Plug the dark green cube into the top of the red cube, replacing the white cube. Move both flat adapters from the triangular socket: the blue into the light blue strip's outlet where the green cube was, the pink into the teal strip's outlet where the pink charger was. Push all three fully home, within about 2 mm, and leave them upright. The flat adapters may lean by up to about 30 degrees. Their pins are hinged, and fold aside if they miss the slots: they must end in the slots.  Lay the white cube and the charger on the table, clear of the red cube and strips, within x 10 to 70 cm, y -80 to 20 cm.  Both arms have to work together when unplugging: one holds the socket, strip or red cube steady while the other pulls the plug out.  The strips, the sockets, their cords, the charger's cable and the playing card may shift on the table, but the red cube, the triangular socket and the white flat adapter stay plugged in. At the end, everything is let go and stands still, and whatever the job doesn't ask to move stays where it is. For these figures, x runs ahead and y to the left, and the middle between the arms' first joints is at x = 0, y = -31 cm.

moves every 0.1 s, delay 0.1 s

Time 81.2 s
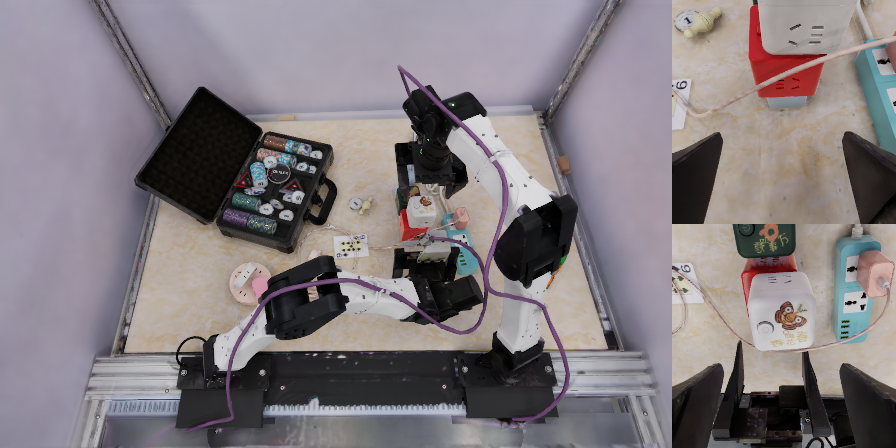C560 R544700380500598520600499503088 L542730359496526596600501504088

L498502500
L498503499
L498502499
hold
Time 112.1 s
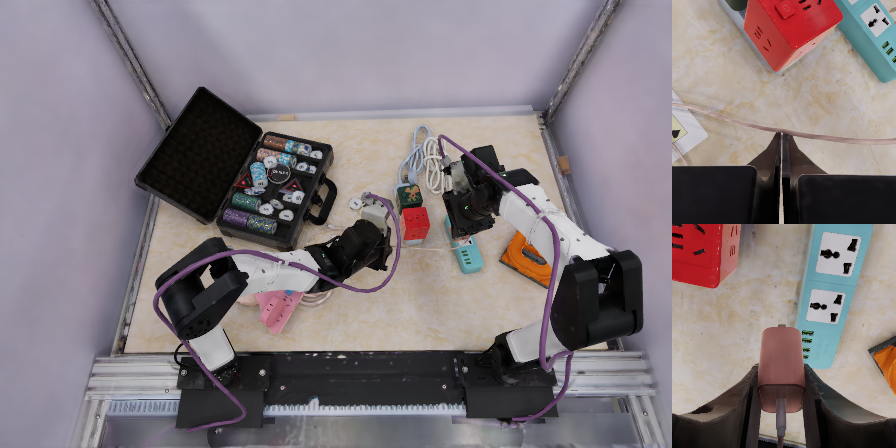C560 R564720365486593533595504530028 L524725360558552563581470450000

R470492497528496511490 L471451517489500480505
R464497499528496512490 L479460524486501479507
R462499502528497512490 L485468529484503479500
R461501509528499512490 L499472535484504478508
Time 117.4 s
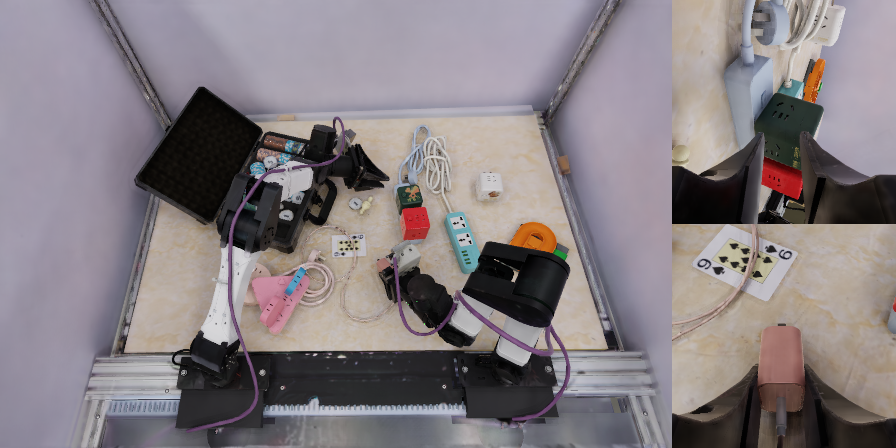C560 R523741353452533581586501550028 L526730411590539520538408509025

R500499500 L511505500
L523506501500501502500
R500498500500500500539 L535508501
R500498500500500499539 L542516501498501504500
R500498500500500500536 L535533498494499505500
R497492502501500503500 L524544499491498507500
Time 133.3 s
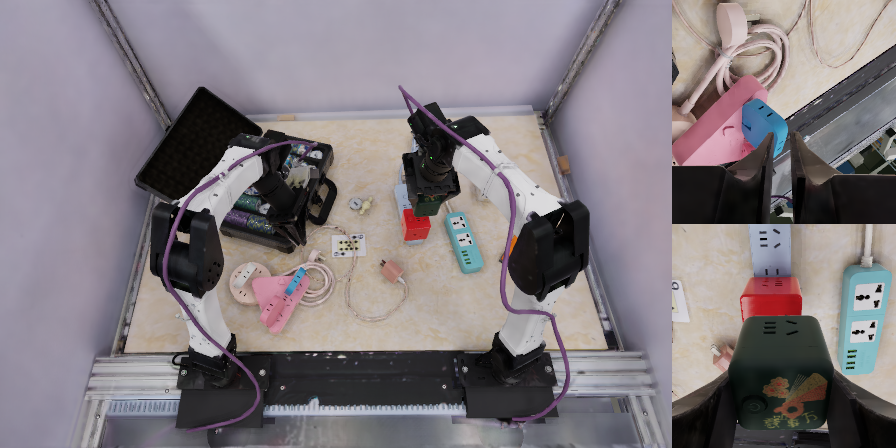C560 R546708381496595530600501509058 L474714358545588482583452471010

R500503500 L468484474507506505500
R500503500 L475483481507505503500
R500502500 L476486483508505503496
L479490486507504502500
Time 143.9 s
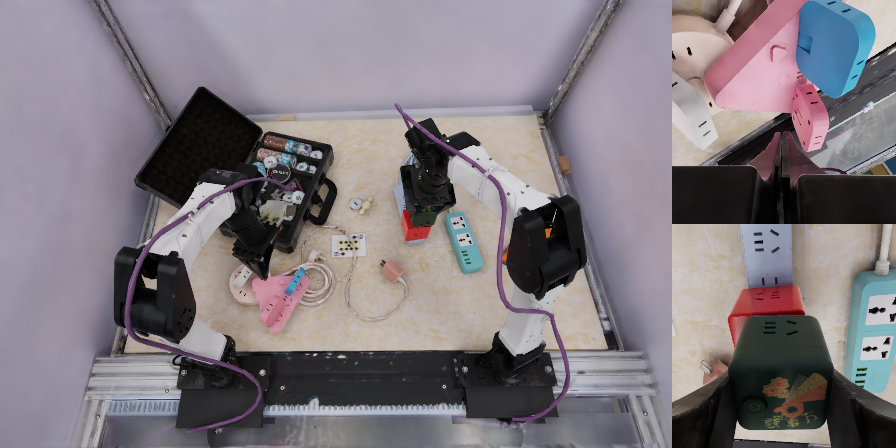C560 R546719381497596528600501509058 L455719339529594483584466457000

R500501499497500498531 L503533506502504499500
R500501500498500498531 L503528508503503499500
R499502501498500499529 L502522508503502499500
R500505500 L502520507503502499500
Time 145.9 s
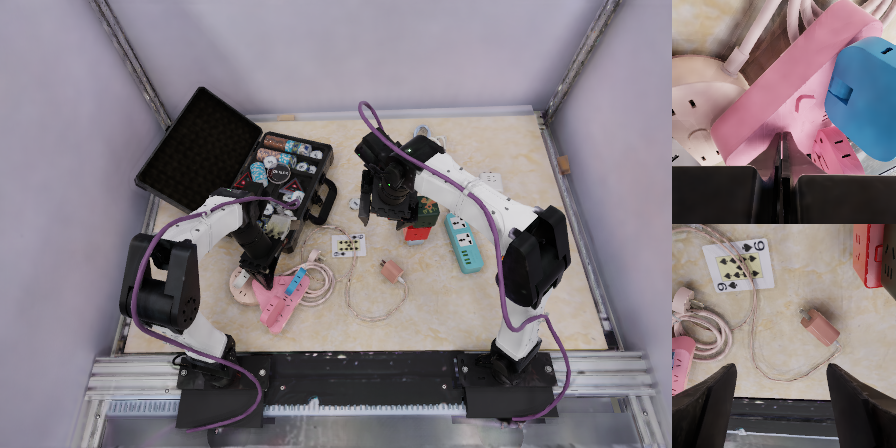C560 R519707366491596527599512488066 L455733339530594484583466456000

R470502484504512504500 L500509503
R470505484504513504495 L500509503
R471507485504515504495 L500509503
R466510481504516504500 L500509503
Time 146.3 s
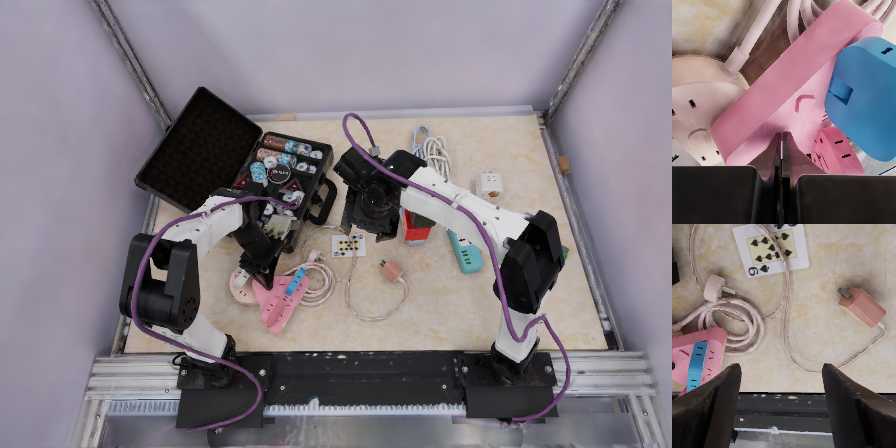C560 R508706359489595530596518479060 L455733339530594484583466456000

R472511484504513503500 L500509503
R472514484503513503495 L500509503
R472519485503514502495 L500509503
R467522481503515502500 L500509503
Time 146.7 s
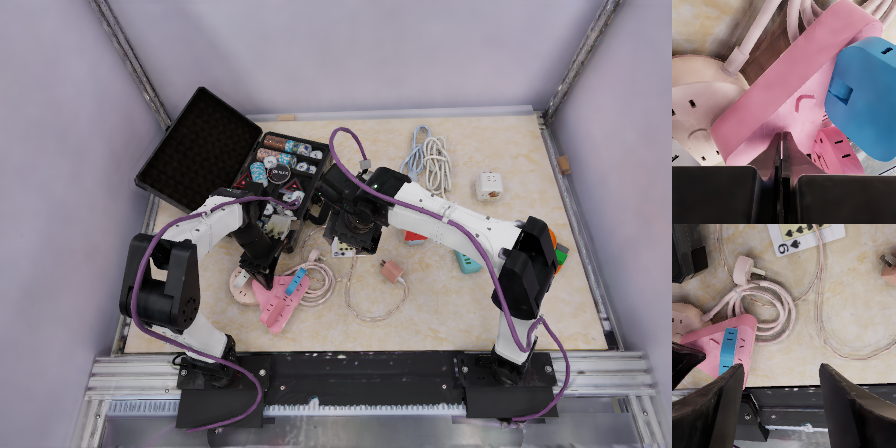C560 R499706352486593533592525470056 L455733339530594484583466456000

R472523484503512501500 L500509503
R471524484503513501500 L500509503
R473521488503513501500 L500509503
R473521489503513501500 L500509503
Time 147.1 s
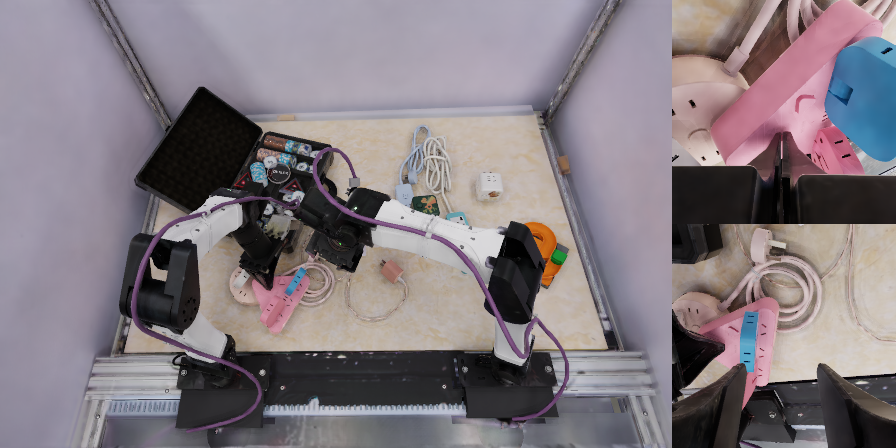C560 R489709345485592535588529462054 L455733339530594484583466456000

R474519489503511501500 L500509503
R476514496504509501500 L500509503
R479510502505507501500 L500509503
R482510505504505500500 L500509503
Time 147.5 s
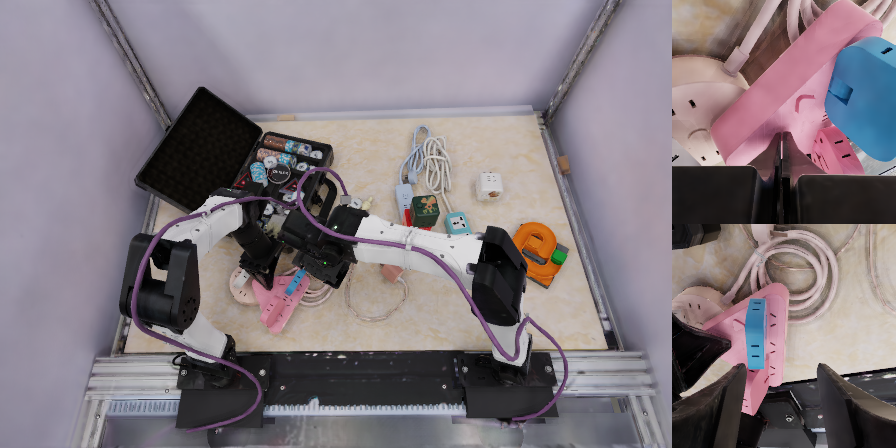C560 R482713340487592536584530455054 L455733339530594484583466456000

R485511505504503499500 L500509503
R487512503503502498500 L500509503
R488511502504501498500 L500509503
R489511502504501498500 L500509503
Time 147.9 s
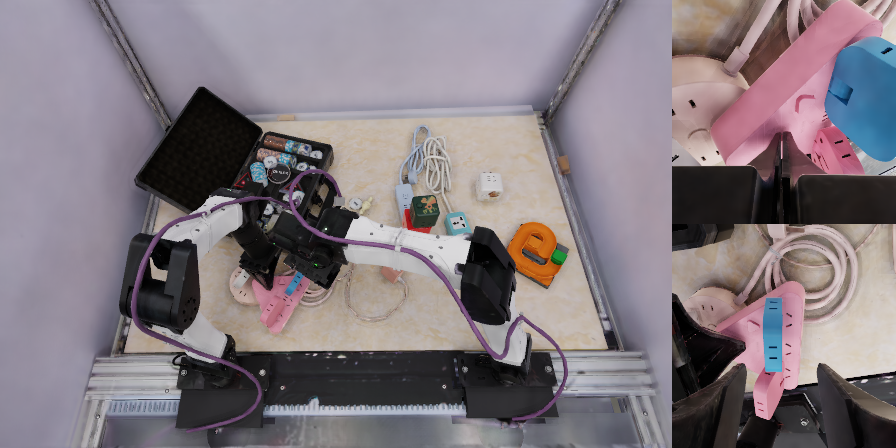C560 R478714341486592537583531453054 L455733339530594484583466456000

R490511501503501498500 L500509503
R491510502503501498500 L500509503
R493509503503501498500 L500509503
R496509502503501497500 L500509503
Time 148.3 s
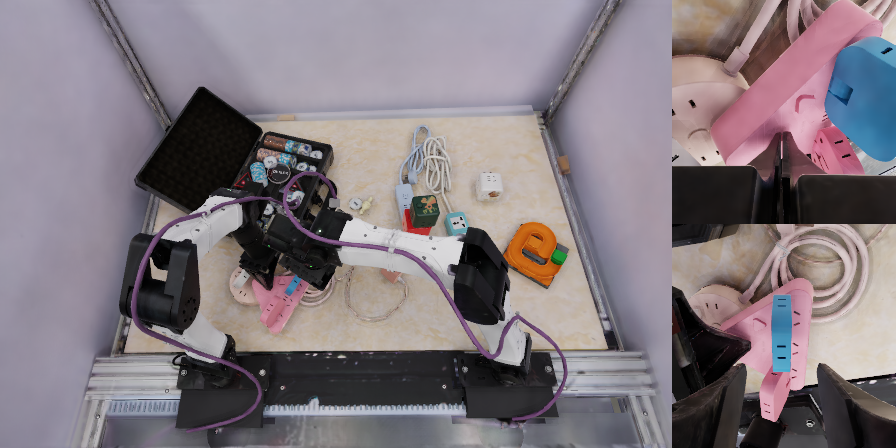C560 R476715341486592537582532453054 L455733339530594484583466456000

R497509501503501497500 L500509503
R498508501503501497500 L500509503
R499509501503501497500 L500509503
R500508501503500497500 L500509503
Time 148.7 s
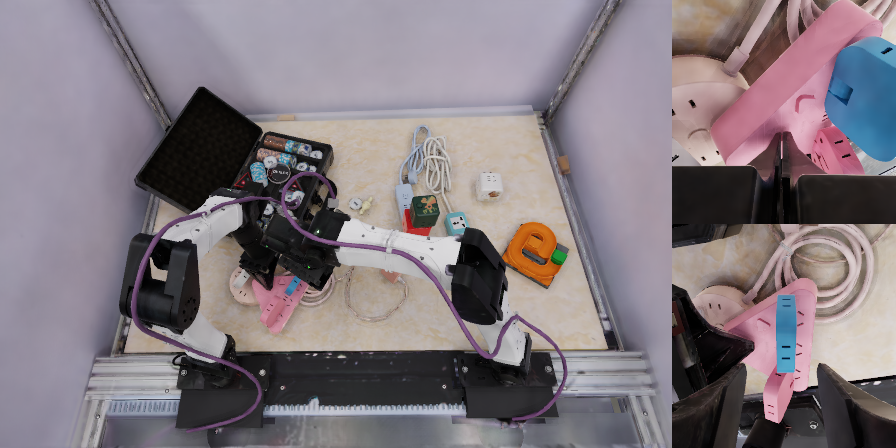C560 R475716341486591538582532453054 L455733339530594484583466456000

R500505502 L500509503
R500502502 L500509503
L500509503
L500509503
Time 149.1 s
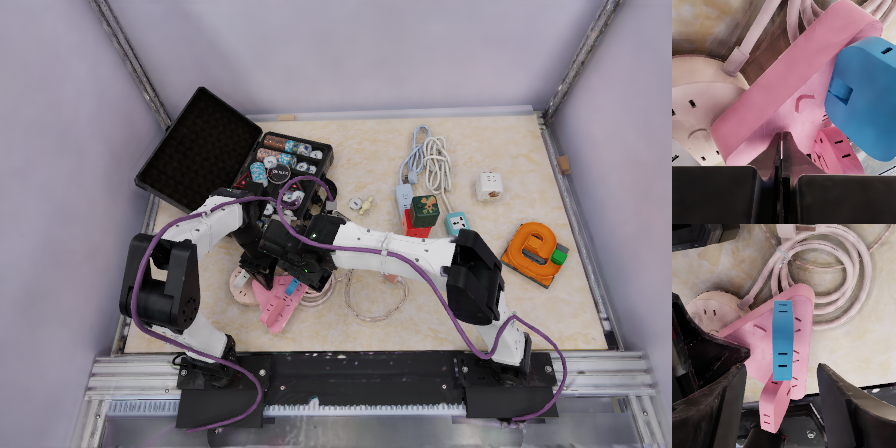C560 R475717341489591540583531453054 L455733339530594484583466456000

L500509503
L500509503
R497509501497500499500 L497516506502503502500
R495518502495500497500 L493522509503504504500
R495517502495500497500 L493522509503504504500
R497519502495500497500 L491527511504505506500
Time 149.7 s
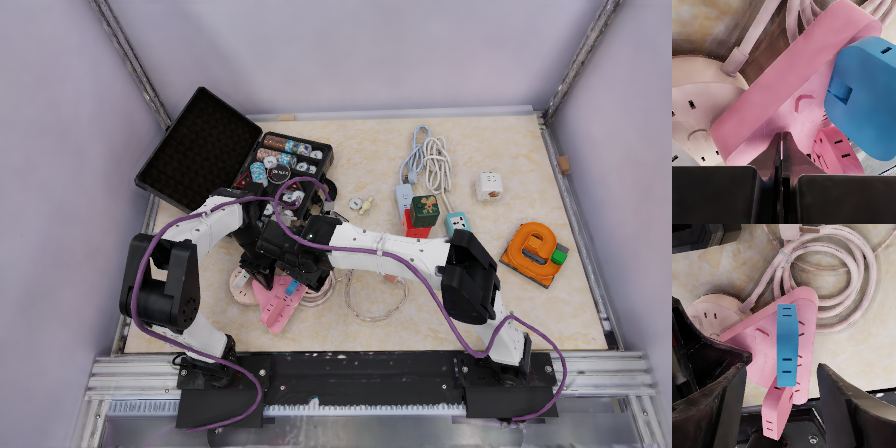C560 R473720342490591540583530453054 L455733339530594483583466456000

R499515501495501498500 L489531514506505507500
R499512502495501500500 L487534516507506508500
R499509502495500500500 L487534518507506508500
R499509501495500501500 L487533518507506508500
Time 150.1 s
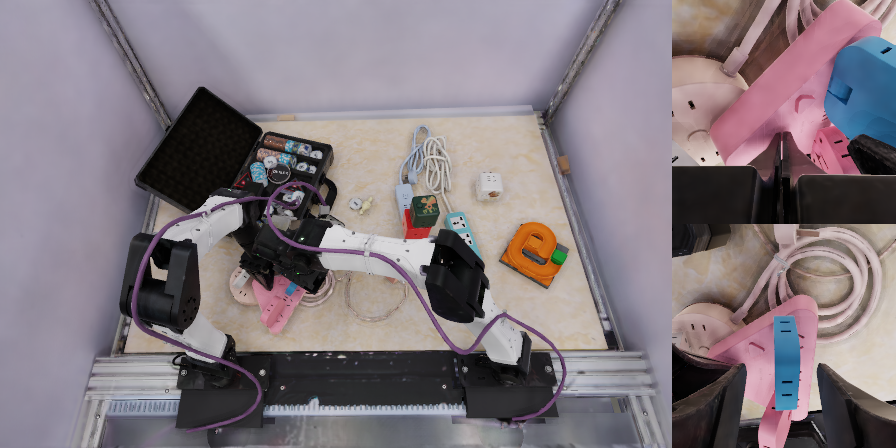C560 R472725343493592539584527453054 L455733339530594483583466456000

R498509501496500501500 L487532518508506508500
R497509501496500501500 L487531518509506508500
R498511500496500501500 L487531518509506508500
R499512500496500501500 L487531518508506508500
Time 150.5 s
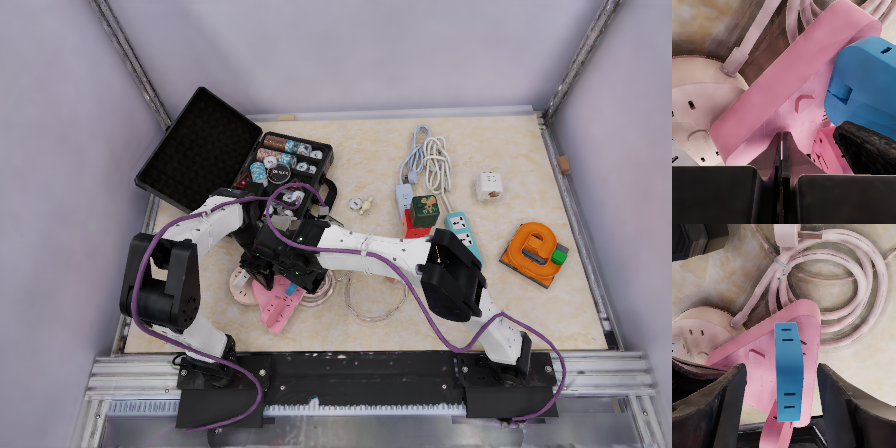C560 R472727343493592538584526452054 L455733339530594483583466456000

R499510501496500501500 L487532518508506508500
R501509500496500500500 L487532518508506508500
R503509499496500499500 L487531518508506508500
R503507498496500499500 L487531518508506508500
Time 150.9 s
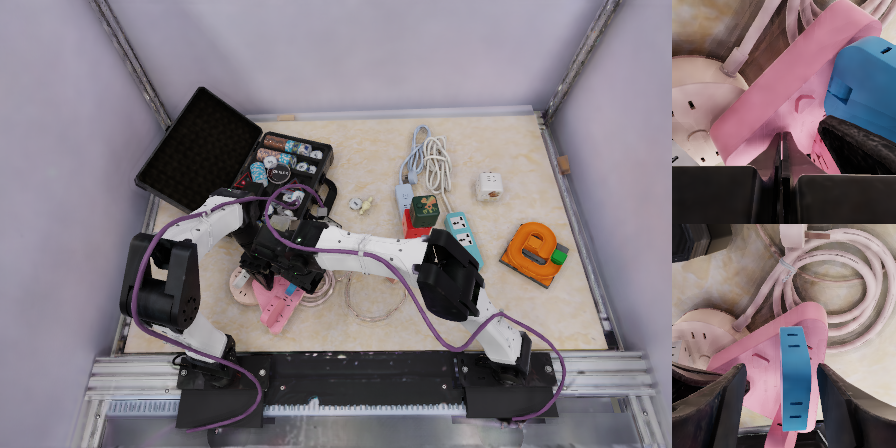C560 R470729344492592538583527452054 L455733339530594483583466456000

R503505498496500500500 L487531518508506508500
R503504498496500500500 L487531518509506508500
R503504499496500500500 L487531518509506508500
R503503498497500500500 L487531518508506508500
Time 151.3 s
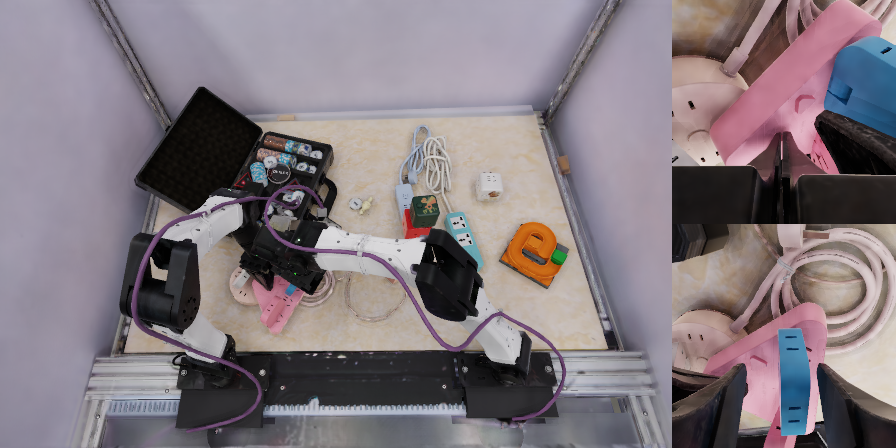C560 R470729344492592537583527452054 L455733339530594483583466456000

R503503498 L487532518508506508500
R503503498 L487532518508506508500
R503502499 L487531518509506508500
L487531518508506508500
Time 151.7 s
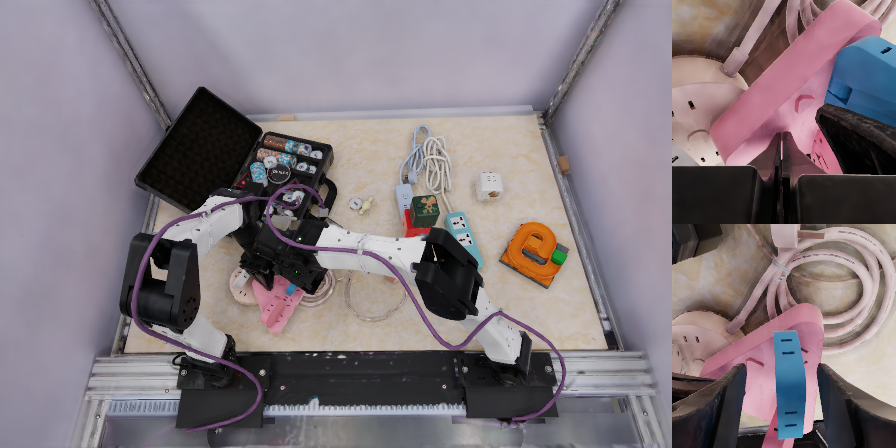C560 R471730344492593535583526451054 L455733339530594483583466456000

L487531518508506508500
L487532518508506508500
L487531518509506508500
L487531518509506508500
L487531518508506508500
L487532518508506508500
L487532518508506508500
L487531518509506508500
L487531518508506508500
L487531518508506508500
L487532518508506508500
L487531518509506508500
L487531518508506508500
L487531518508506508500
R500498500500500500460 L487532518508506508500
R500498500500500500460 L487531518509506508500
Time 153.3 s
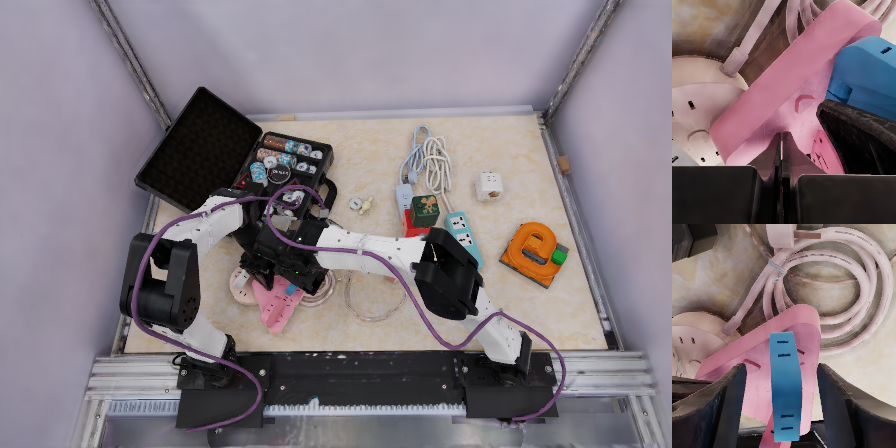C560 R471731343492593535584525451049 L455733339530594483583466456000

R500499500500500500460 L487531518508506508500
R500499500500500500483 L487531518508506508500
R500499500500500500484 L487532518508506508500
R500499500500500500484 L487531518509506508500
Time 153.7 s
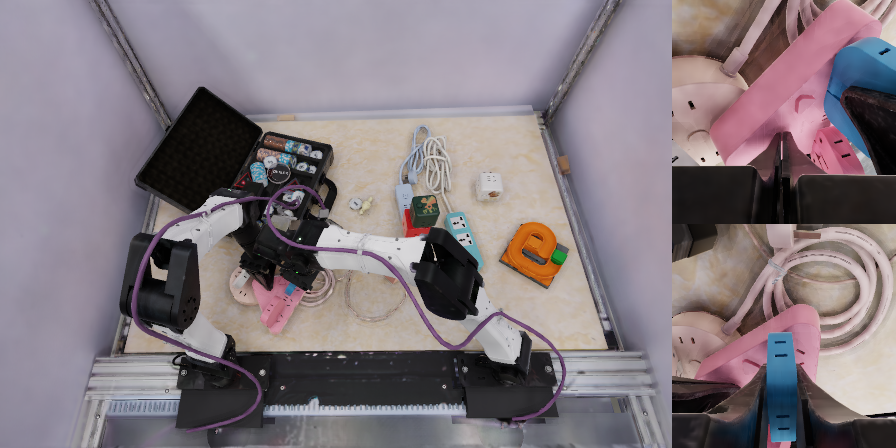C560 R471731343492593535584525451017 L455733339530594483583466456000

R501492500 L487531518509506508500
R502486499 L487531518508506508500
R502481499 L487532518508506508500
R502475499 L487532518508506508500
R501470499 L487531518509506508500
R501466499 L487531518508506508500
R501463500 L487531519508506508500
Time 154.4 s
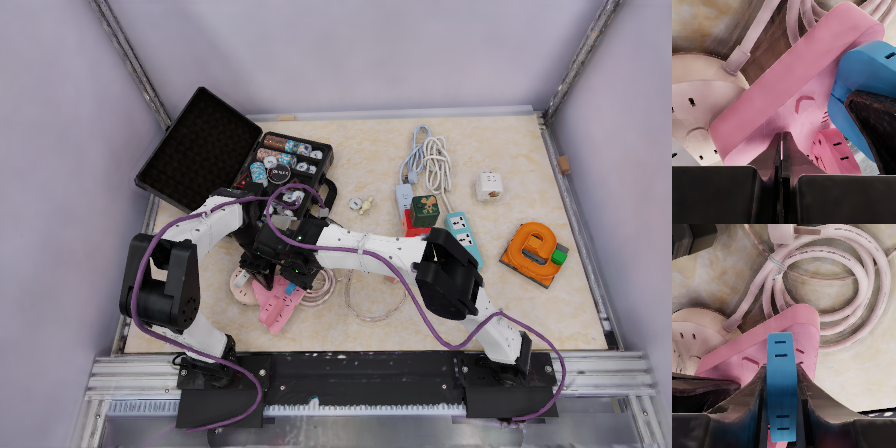C560 R471729343493594534584524451017 L455733339530594484583466456000

R501462501 L487532518508506508500
R502474500 L487531518508506508500
R503483499 L486531518508506508500
R503489499 L486531518508506508500
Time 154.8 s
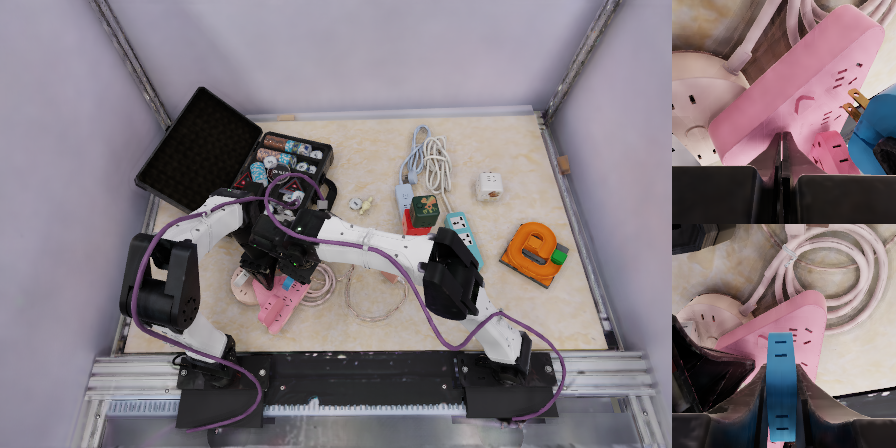C560 R471722343493594534584524451016 L455733339531594484583465456000

R501490500 L486531518508506508500
R499489501 L487531518508506508500
R499489501 L487531518508506508500
R499489501 L487531518508506509500
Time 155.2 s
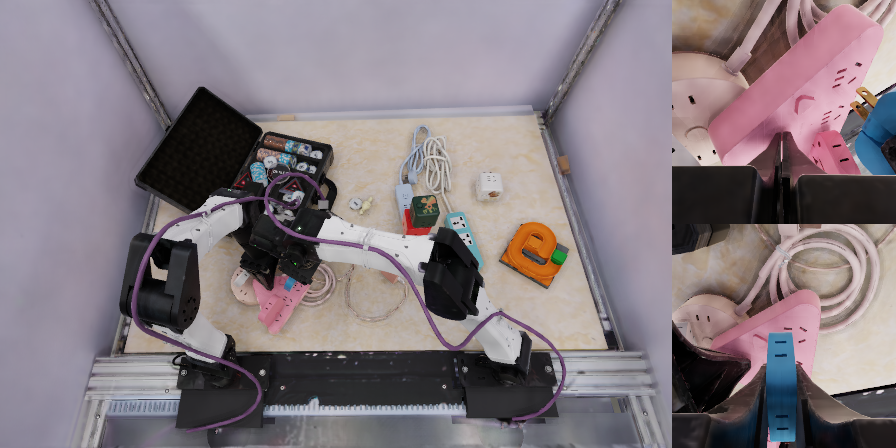C560 R472722343494594533584523451016 L455733339531594483583465456000

R499491501 L486531518508506509500
R499494501 L486531518509506509500
R499496500 L485531518508506509500
L485531518508506509500
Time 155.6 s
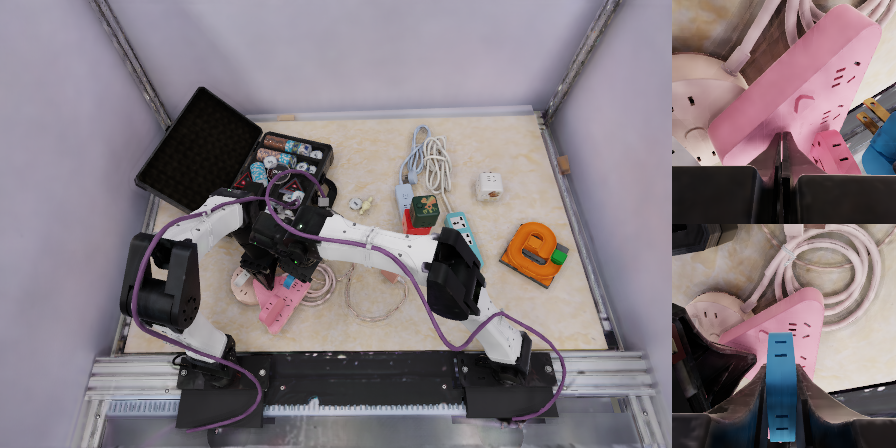C560 R472719343493594534584525451016 L456733339531594483583465456000

L485532518508506509500
L486531518508506509500
L485531518509506509500
L485531518509506509500
L485531518509506509500
L485532518508506509500
L485532517508506509500
L485532518508506509500
L485531518508506509500
L485532518508506509500
L485531518508506509500
R510499511500496499490 L486531518509506509500
R519496522500493499490 L485531518508506509500
R528494532499490498490 L485531518508506509500
R532495539499488498490 L485532518508506509500
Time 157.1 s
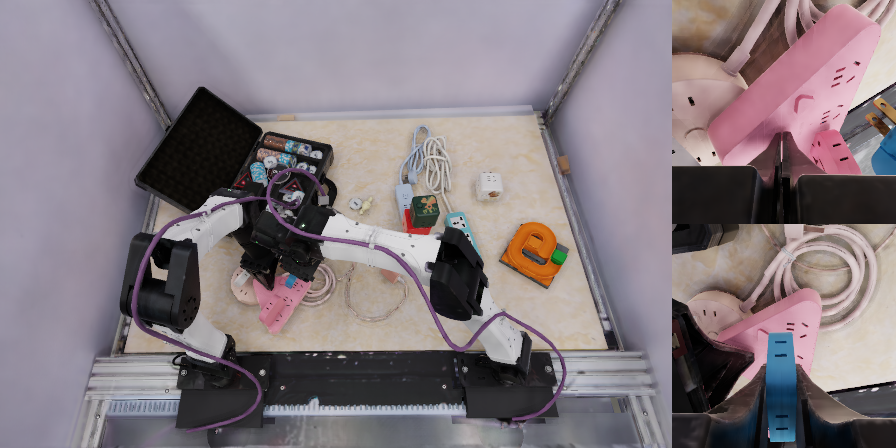C560 R474718345492593535586524454016 L456733339531594483583465456000

R532498540498486498490 L486531518509506509500
R530503534497483497490 L485531518509506509500
R518505519497485498490 L485531518508506509500
R516506518497485499490 L485532518508506509500
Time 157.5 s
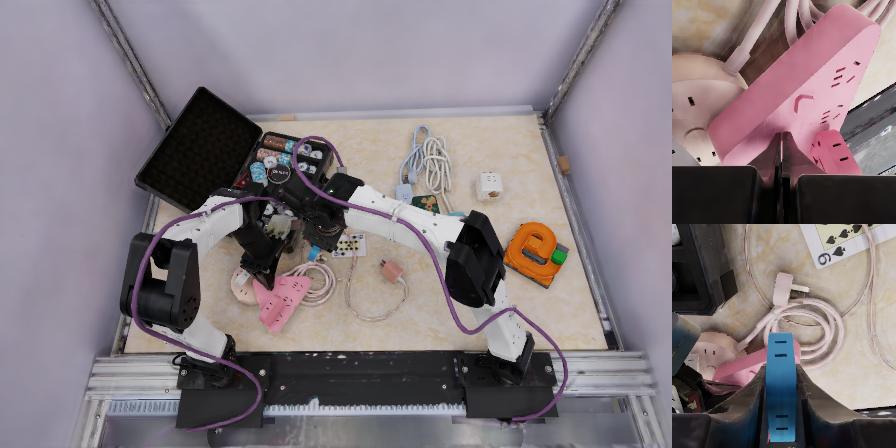C560 R486715359493593535589522460016 L456733339531594483583465456000

R519507520497484499490 L485532518508506509500
R525507528497484499490 L485531518509506509500
R520505525497487500490 L485531518508506509500
R522505527498487500490 L485531518508506509500
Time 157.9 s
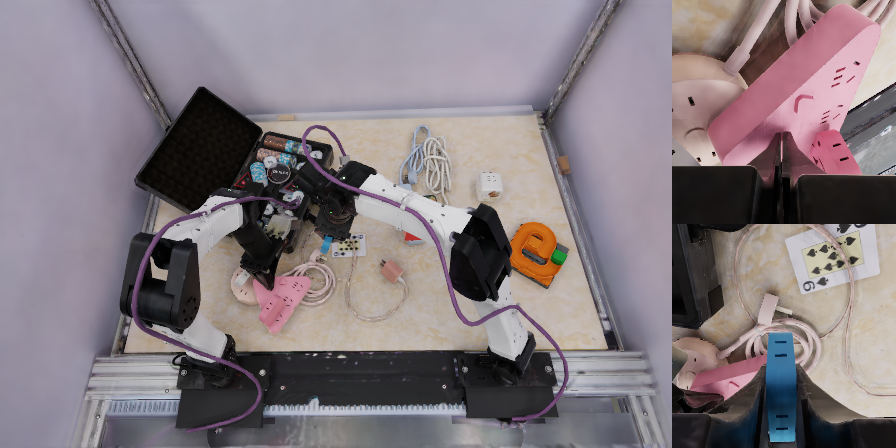C560 R492716365492594533594519470016 L456733339531594483583465456000

R521506526498485500490 L485532518508506509500
R522506527497483500490 L486531518509506509500
R516506521497486501490 L486531518509506509500
R518506525498486501490 L485531518508506509500
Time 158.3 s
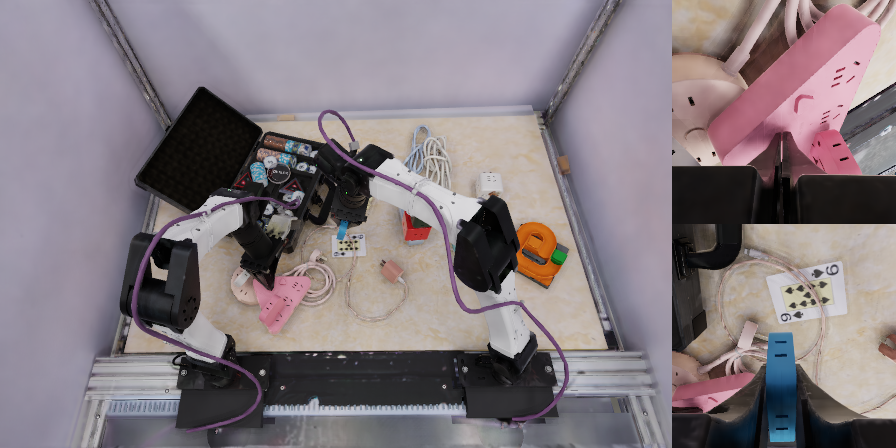C560 R500717374491595531596516479016 L456733339531594483583465456000

R518506528498486500490 L485532518508506509500
R520506532498484500490 L485532518508506509500
R513507526498487501490 L486531518509506509500
R516516525496486499490 L485531518509506509500
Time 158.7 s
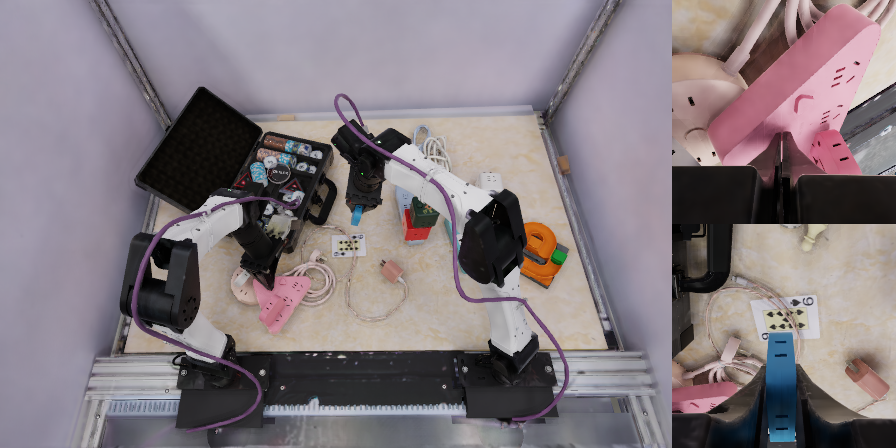C560 R507714382488594532598517488016 L456733339531594483583465456000

R521523525494485497490 L485531518508506509500
R523523530494483497490 L485532518508506509500
R517521523494486498490 L485532518508506509500
R521520521494487498490 L485531518508506509500
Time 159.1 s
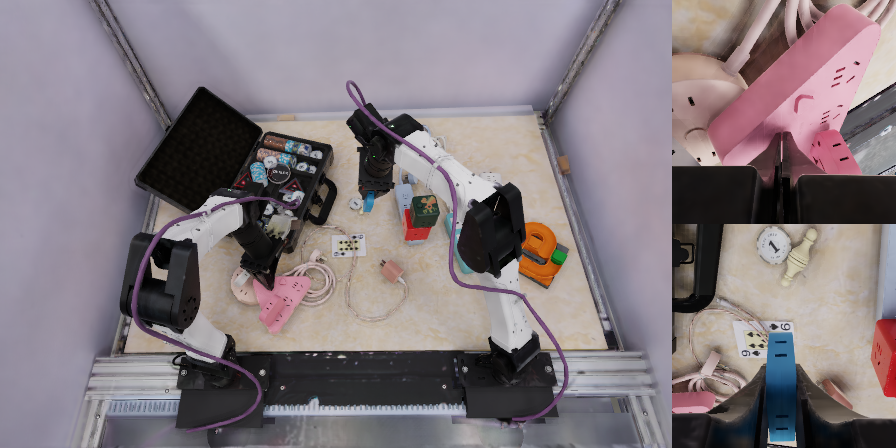C560 R514714391487594531599514497016 L456733339531594483583465456000

R525520521494487498490 L485531518508506509500
R523520521494487499490 L485531518509506509500
R528522519494489500490 L486531518509506509500
R530524513494490500490 L486531518508506509500
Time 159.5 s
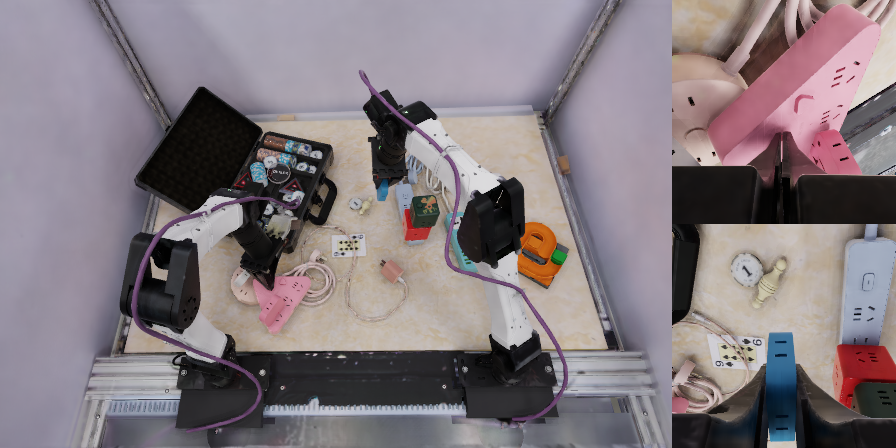C560 R522715399487595529599512505016 L456733339531594483583465456000

R528523508494492500490 L485532517508506509500
R524525504494493501490 L485532518508506509500
R518524502495494502490 L485531518509506509500
R512521501497495503490 L485531518508506509500
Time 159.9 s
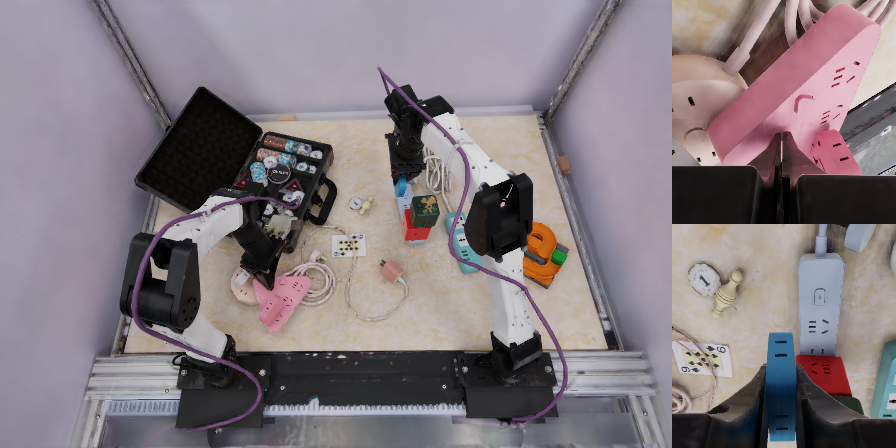C560 R533718402489596526599509507016 L456733339531594483583465456000

R508515502499496504490 L485531518508506509500
R505510504501497504490 L485532518508506509500
R502506504502497505490 L485531518508506509500
R500505504502497505490 L485531518509506509500
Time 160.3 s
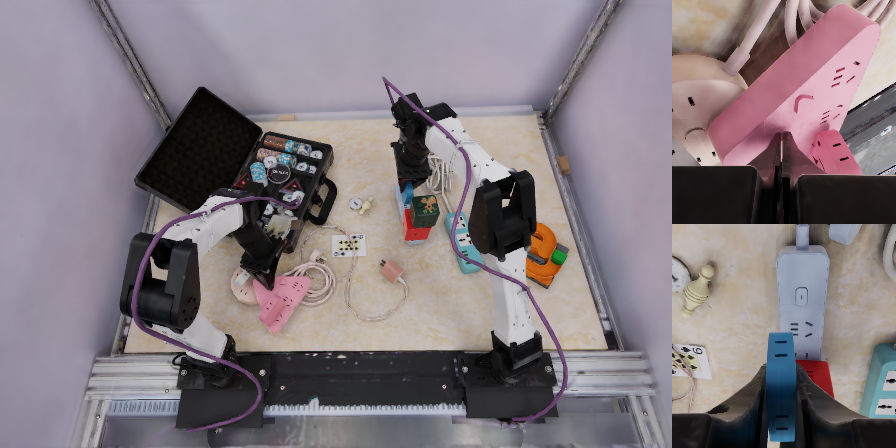C560 R537724401490597522599508509016 L456733339531594483583465456000

R500507503501497505490 L485531518509506509500
R500509502501498505490 L486531518508506509500
R500509502501498505490 L485532517508506509500
R499505502501498505490 L485532518508506509500
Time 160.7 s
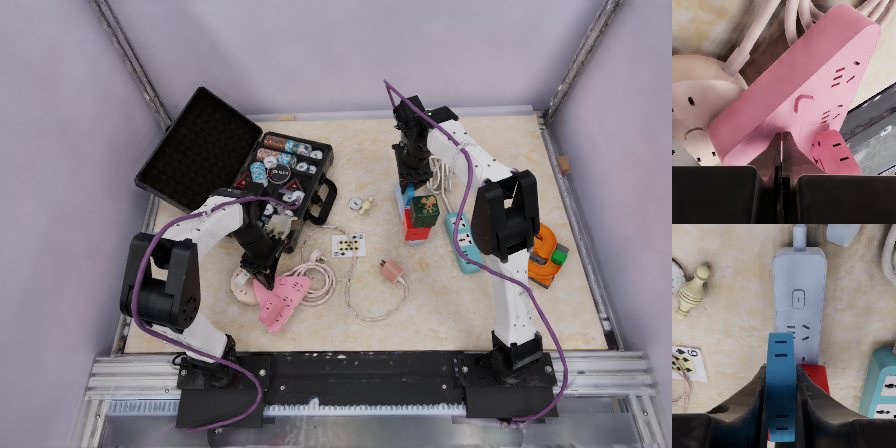C560 R538726400490597522599508510016 L456733339531594483583465456000

R497501505501498505490 L485531518509506509500
R496500505501498505490 L485531518508506509500
R497500504501498505490 L485531518508506509500
R497500504501498505490 L485532518508506509500
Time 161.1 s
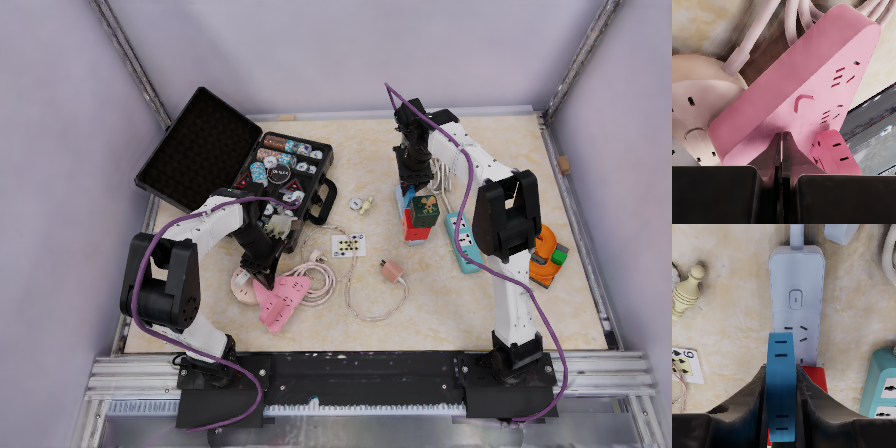C560 R538727400490597522599508510016 L456733339531594483583465456000

R497500504501498504490 L485531518508506509500
R498500502 L486531518509506509500
L486531518509506509500
L485531518508506509500
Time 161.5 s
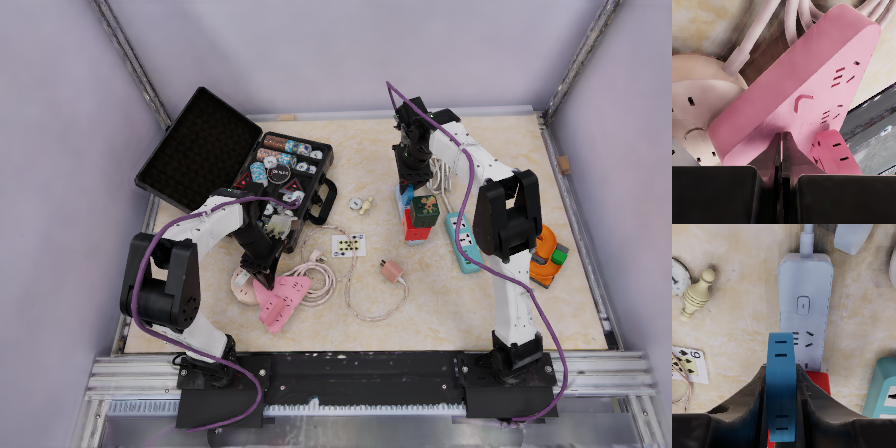C560 R537726401486596523599512512016 L456733339531594483583465456000

L485532518508506509500
L485532518508506509500
L486531518509506509500
L485531518508506509500
R501504498 L485531518508506509500
R502506497 L485531518508506509500
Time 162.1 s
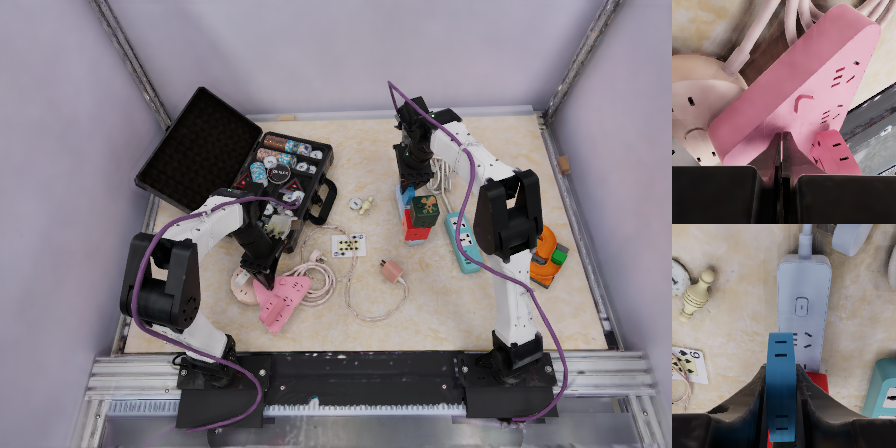C560 R537727401485596523599512512016 L456733339531594483583465456000

R503507497 L485531518509506509500
R503507499 L485531518509506509500
R503506501 L485531518508506509500
R503505501 L485532518508506509500
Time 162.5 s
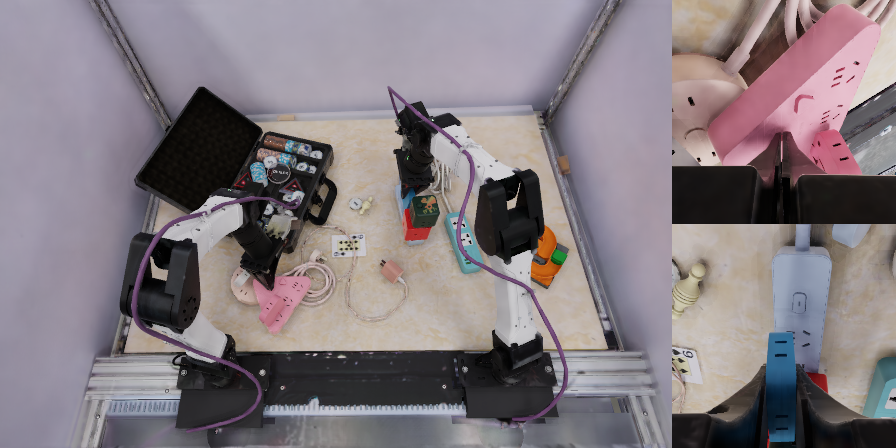C560 R538729399486597522599512512016 L456733339531594483583465456000

R502503502 L485532517508506509500
R501500503 L485531518509506509500
R501499504 L485531518508506509500
R501499503 L485532517508506509500
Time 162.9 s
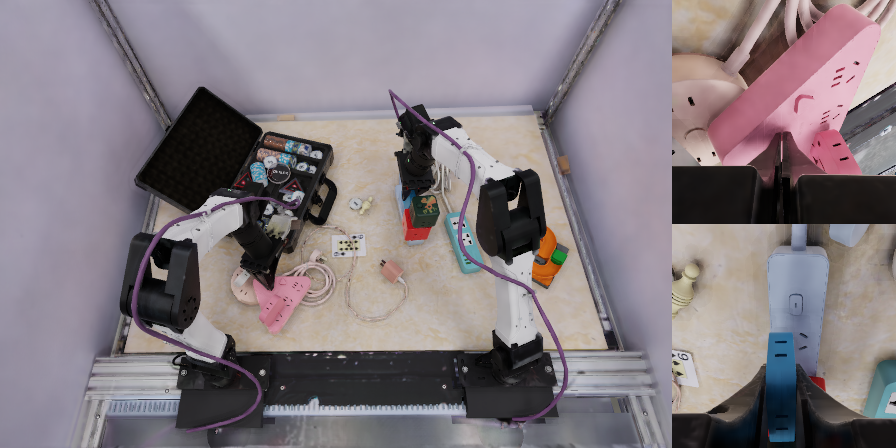C560 R539731399486596522599512512016 L456733339531594483583465456000

R501499502 L485532518508506509500
L486531518509506509500
L485531518508506509500
L485531518508506509500
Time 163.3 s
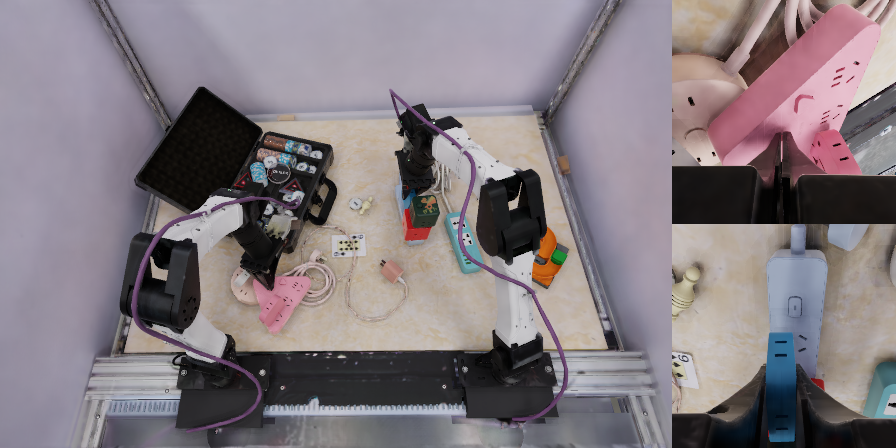C560 R539730400485596523599512512016 L456733339531594483583465456000

L485532518508506509500
L485531518508506509500
R500503500499500500490 L485531518509506509500
R500506499498500499490 L485531518509506509500
R500509499 L486531518508506509500
R500512499497500499490 L485532517508506509500
R501515498497500499490 L485532517508506509500
R501516498496500499490 L485531518509506509500
R500516498496500499490 L485531518508506509500
R500515498496500499490 L485532518508506509500
R500514498496500499490 L485532518508506509500
R500515498496500499490 L485531518508506509500
R500515498496500499490 L485531518509506509500
R499515498496500499490 L485531518508506509500
R500514498496500499490 L485531518508506509500
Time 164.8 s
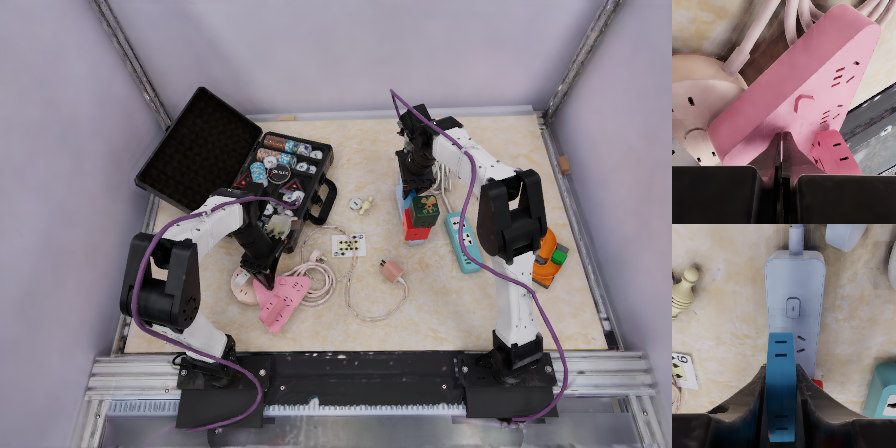C560 R539731400485596523599512512016 L456733339531594483583465456000

R500512499497500499490 L485532518508506509500
R499506499 L486531518509506509500
L486531518509506509500
L485531518508506509500
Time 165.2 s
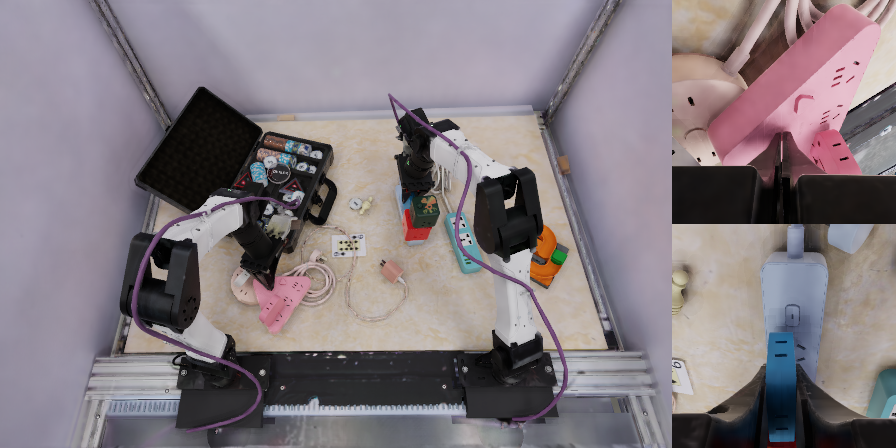C560 R539734399486597520599512511016 L456733339531594483583465456000

L485532518508506509500
R500506500 L485532518508506509500
R500512500 L485531518509506509500
R500517500 L485531518509506509500
R500521500 L485531518508506509500
R500523500 L485532517508506509500
R501522499 L485532517508506509500
R501524500 L485531518508506509500
